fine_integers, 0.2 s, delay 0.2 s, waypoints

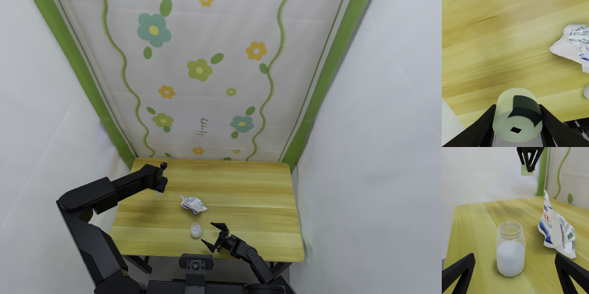R 318 0 87, 43 90 -5, 90 -43 2, 88. L 490 260 177, 0 0 -100, -28 -96 0, 45. Camera -43 -70 1219, 62 2 -78, 4 -100 1
31752,-13,8664,-15702,-10039,-15124,8786,49027,25993,17710,-31083,4368,-51,4451

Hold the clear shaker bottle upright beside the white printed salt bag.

31332,-83,7831,-16008,-10007,-14868,8886,49120,25955,17686,-31094,4468,30,0
